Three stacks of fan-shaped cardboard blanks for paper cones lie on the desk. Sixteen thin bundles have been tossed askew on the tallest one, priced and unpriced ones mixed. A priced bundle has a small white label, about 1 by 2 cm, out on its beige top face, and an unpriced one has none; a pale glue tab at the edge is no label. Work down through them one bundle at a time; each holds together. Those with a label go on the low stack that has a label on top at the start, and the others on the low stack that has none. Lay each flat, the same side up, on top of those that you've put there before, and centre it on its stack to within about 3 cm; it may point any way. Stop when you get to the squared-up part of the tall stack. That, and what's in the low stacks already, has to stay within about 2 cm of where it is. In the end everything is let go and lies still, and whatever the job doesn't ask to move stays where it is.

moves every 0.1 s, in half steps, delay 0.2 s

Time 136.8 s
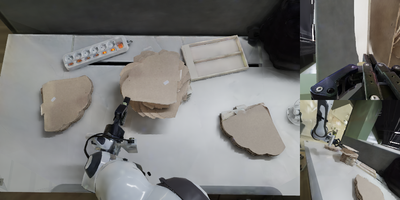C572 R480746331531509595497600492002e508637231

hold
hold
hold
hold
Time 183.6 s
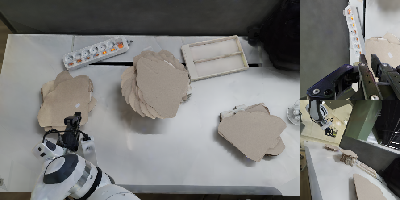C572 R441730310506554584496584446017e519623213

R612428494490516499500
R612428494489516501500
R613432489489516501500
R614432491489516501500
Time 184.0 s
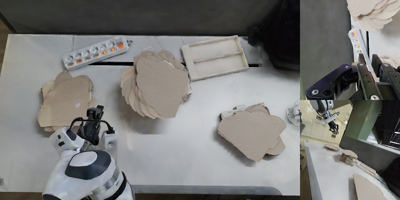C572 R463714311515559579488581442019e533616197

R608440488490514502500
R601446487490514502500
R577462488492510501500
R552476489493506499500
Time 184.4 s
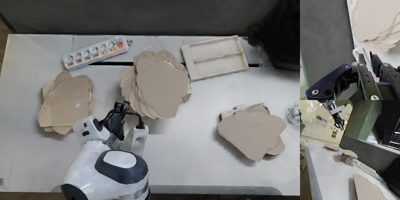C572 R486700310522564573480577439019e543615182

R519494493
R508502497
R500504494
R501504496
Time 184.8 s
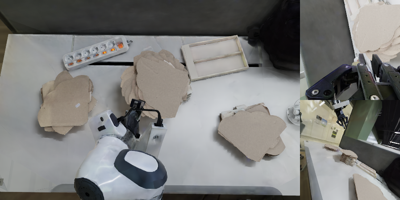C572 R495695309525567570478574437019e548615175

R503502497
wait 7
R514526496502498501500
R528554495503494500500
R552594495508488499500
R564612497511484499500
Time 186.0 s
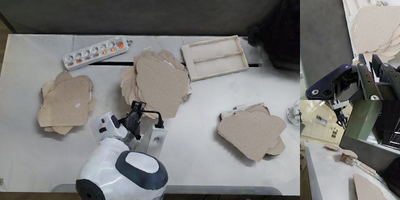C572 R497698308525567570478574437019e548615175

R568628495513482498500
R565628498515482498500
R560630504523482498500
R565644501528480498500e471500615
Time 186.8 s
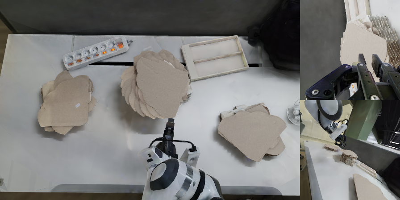C572 R522742307516547587495588454019e540616196

R495534506523494501500e463536579
R496504505
R499492504
hold
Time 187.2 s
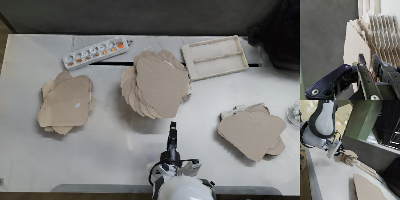C572 R524757309510525596498597475019e529624222

R500508497
R498506499
hold
hold
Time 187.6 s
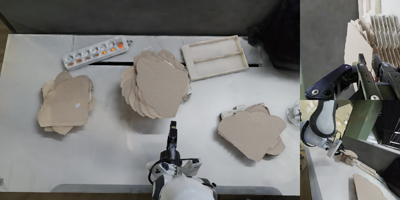C572 R524756309510526596498597475019e530623221

hold
R502512501508500499500
R500524503520500499500
R499532510527498497500
R498530517524500497500
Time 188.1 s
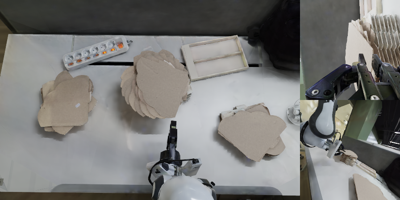C572 R524757310510522597498598478019e529625224

R504510532514502499500
R504500538
R504494538
R505498534
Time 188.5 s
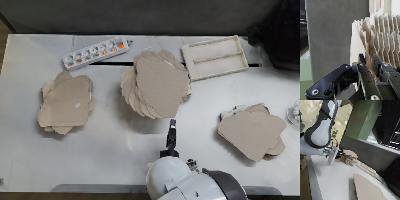C572 R524762314510508599499600492019e522636238

R504498517e491498492
R500500506e485498490
R495498496498498499481
R500498497498500499481
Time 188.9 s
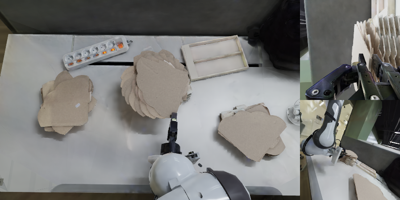C572 R525761319510508599499600492019e522636238

R506492500500500500485
R500488500
R500468497
R500452494
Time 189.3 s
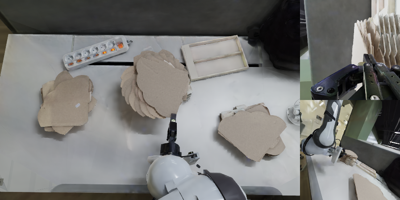C572 R525761319510509599499600491003e521635236

R501442493
R502450491e517458444
R502476494e505480467
R498492496
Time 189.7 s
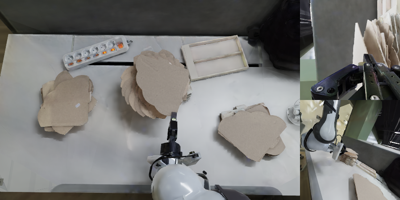C572 R525752318510509599499600492003e525629229

hold
hold
hold
hold
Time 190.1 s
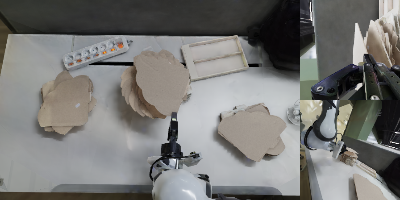C572 R525750318510509599499600491003e525627226

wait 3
R525498487500512500498
R549498474500524500498
R580498453500540500498
R598500442500550500498
R612510436498556499498
R612518436498556499498
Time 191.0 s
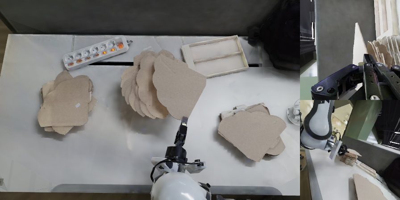C572 R538750311531509595497600492003e525626225

R613528437497556500498
R612536438499556502498
R609544441497556503498
R609550441496556505498
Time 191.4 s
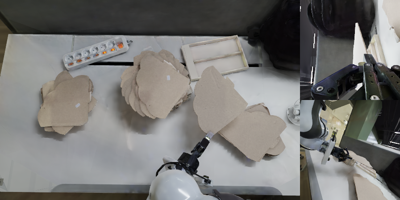C572 R563754297566510574494600493003e524629229

R597564449496548507498
R589574453496544507498
R555576471497528503498
R525568490499514502498
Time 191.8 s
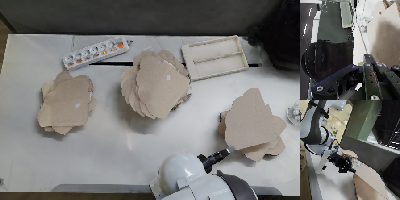C572 R585764285589514544487599494003e525636239

R501544498
R500526497
R499508502
R499504502
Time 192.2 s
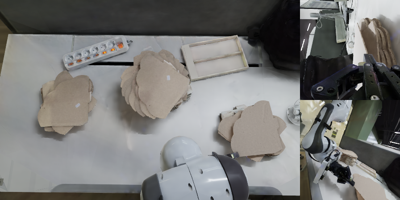C572 R590776282592515535486599494003e525646249

hold
hold
R500506500496500510514
R502510501493500518507
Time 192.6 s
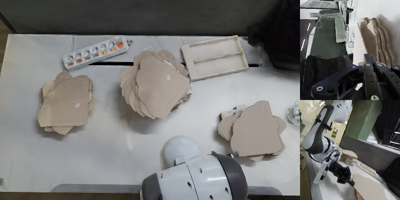C572 R590776282592515535486599495003e525646249

R504508501489500528509
R507508501488500532500
R500508500490498526500
R496504499493498518500
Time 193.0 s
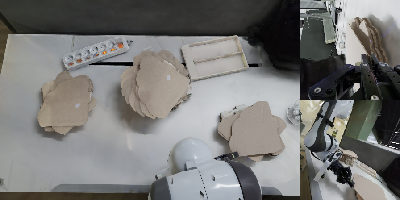C572 R590779282589530533472595490012e529641246

R471504491496498507500
R454498483
R442470487500496500500
R443448498499492502500
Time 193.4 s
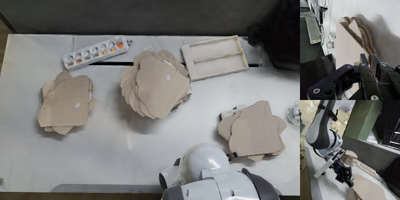C572 R587780281585541533462591486014e534634240

R434416512498486506500
R420404518496482507500
R407396522495476509500
R408400520493476508500
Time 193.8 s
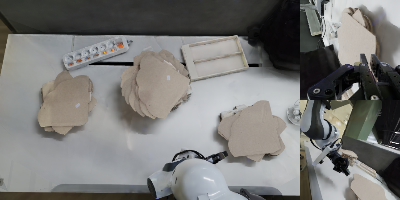C572 R574768283581543539461590482014e533626226

R412402524493476508500
R410404527493476508500
R404406528493474508500
R407408528492474506500
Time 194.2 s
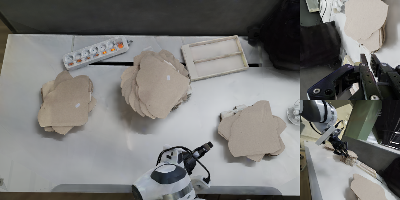C572 R554747288571549551460587472014e539616199

R406408529492472506506
R406410532491472508506
R404412533491472508505
R404414533491472508500
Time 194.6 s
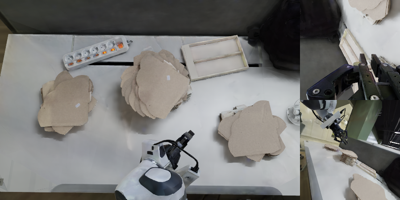C572 R534728295557555561463584460018e546615180

R400416535490472505500
R399416537490472505500
R403424535490472505500
R410432536489472504500
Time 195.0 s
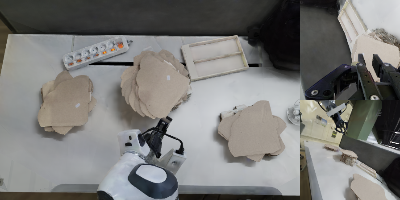C572 R513710302540561568469579448021e551616174

R434454527490480502500
R450466520493486502500
R479486509497494500500
R495496503
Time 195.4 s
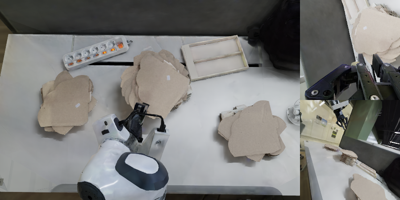C572 R497697308527566570476575438021e552615177

hold
hold
hold
hold
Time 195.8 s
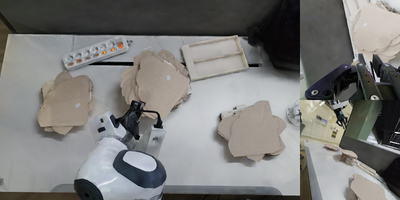C572 R495696309526567570477574437021e552615178

R510524498504494498500
R520550496507490498500
R538592490513484498500
R547608488518480497500
R550624488524478497500
R548628491524480497500
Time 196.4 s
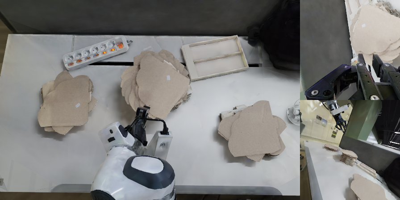C572 R500709307521562576484578440021e551615179

R544630498527478497500
R548644497530476497500e441502613
R543642503535478499500e423514640
R532638509537480500500e405536669
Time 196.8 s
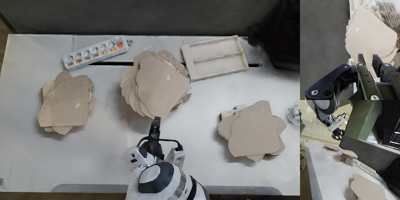C572 R509732306513549586494587451021e544615189

R514604515530486502500e413548652
R507562519523494501500
R500514516513498501500
hold
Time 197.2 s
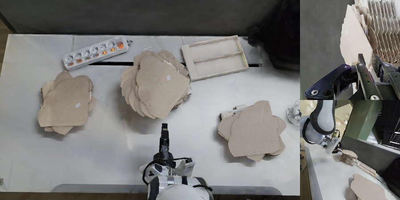C572 R516756307503529596499596471021e529621216

hold
R500496500
hold
hold
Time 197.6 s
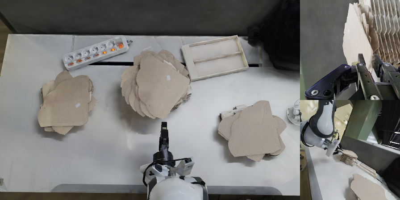C572 R515757308503526597499597474021e525624222

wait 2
R502510501508500499500
R503520505520500499500
R501532511527500500500
R497532519524500500500
R498514533513502501500
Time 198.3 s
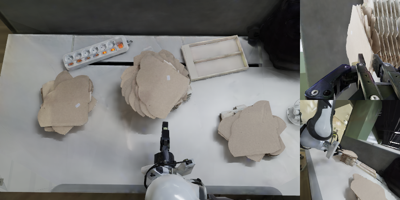C572 R516759309503517598500599483021e522628226

R501502538
R501496535
R499500531
R500502516e487506499
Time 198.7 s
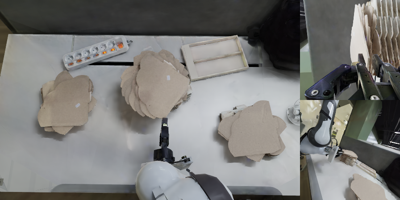C572 R516762315504509600499600491021e516636235

R499502507e483504496
R497502497500498500479
R498500499500500500479
R503496500500500500483
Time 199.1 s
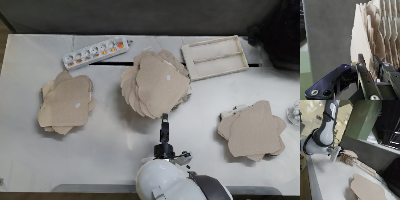C572 R516762318503509600500600491019e515636235

R499492502502500501494
R500472497500500500495
R500454494
R499444492
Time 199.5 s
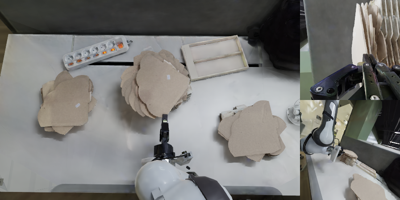C572 R516760318503509600499600491005e516635233

R499450492
R500478494
R500494497
hold
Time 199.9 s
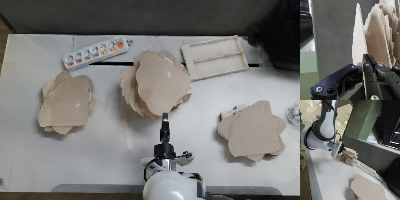C572 R516751317503509600500600491005e521628226

hold
hold
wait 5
R470494498500498500496
R441486494500496500496
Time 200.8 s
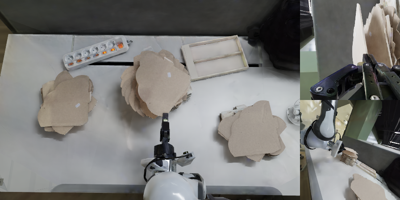C572 R516751317503509600500600491005e521627225

R396482489500494500496
R377482486500494500496
R362492485498492499496
R363500487498492499496
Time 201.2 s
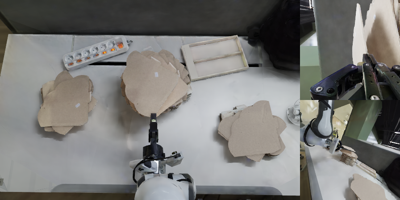C572 R501748315499508600500600492005e519627222

R362512488498492499496
R362520488498494499496
R363530487497494500496
R365534488496492499496
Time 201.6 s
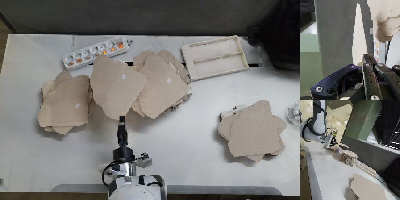C572 R472748312491509599501600491005e511630221

R366542489494492498496
R368546491493492499496
R375558492493494499496
R385568492493494499496
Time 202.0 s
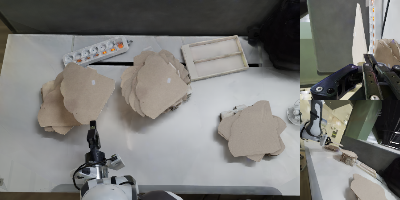C572 R443756309485512598502599488005e499639224

R423572497
R456568499498498499496
R489542501
R494520500
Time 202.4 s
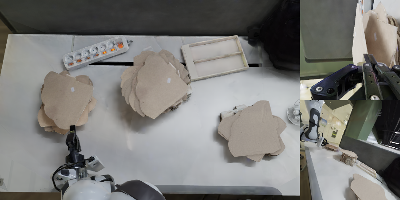C572 R423770307481515597503599485005e489652228

hold
hold
hold
hold
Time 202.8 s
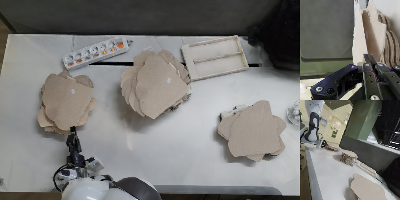C572 R423774307481515597503599485005e487656230

R500504500490500499514
R499508502481500497506
R500512506471502493508
R502514504467502492500
R501514498471500493500
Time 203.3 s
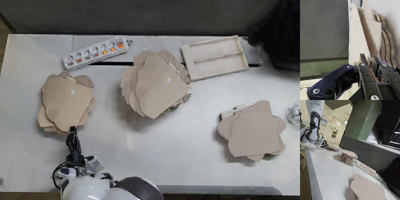C572 R422776307481524595505597476013e489654230

R502508494481500497500
R505502473491500498500
R508498451
R521466460498504499500
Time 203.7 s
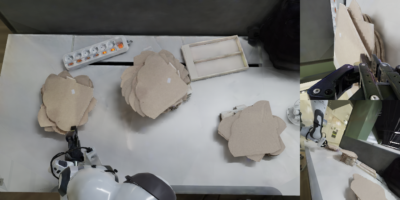C572 R423778307482540590508591460014e494650232

R536440481497508500500
R557408505493512499500
R574396509490514496500
R583390514489518498500
